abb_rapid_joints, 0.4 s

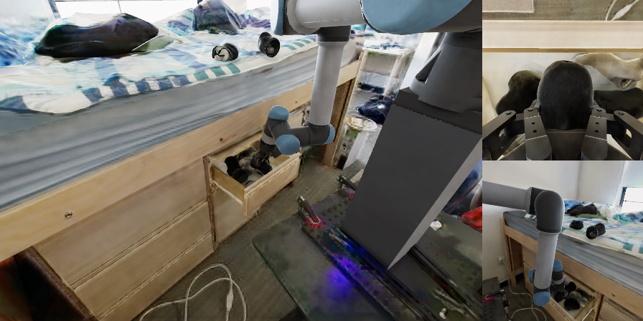R joints -199 8 88 -198 -83 149, 551 -15 -488, 23 5 -97, -22 98 0, 45. Camera -133 539 168, 68 -44 -59, -53 -84 2
MoveAbsJ [-199.0,8.2,88.0,-197.9,-82.7,149.1], vmax, fine, tool0;
g_MoveTo 45.3;

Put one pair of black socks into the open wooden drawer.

MoveAbsJ [-199.1,12.0,83.6,-197.3,-82.6,149.1], vmax, fine, tool0;
g_MoveTo 4.9;
